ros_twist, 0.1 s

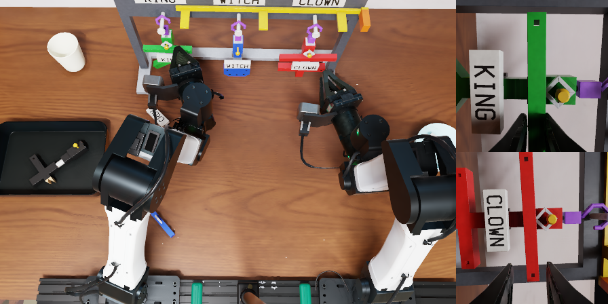R 457 -173 141, 95 32 0, 0 -2 100, 24. L 518 161 147, 95 31 1, -1 1 100, 12. Camera 10 43 892, 34 1 -94, 1 -100 0

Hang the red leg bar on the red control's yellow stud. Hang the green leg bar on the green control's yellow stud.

right_twist: {linear: {x: 0.000, y: 0.000, z: 0.000}, angular: {x: 0.00, y: 0.00, z: 0.00}}
right_gripper: {position: 0.025}
left_twist: {linear: {x: 0.000, y: 0.000, z: 0.000}, angular: {x: 0.00, y: 0.00, z: 0.00}}
left_gripper: {position: 0.000}
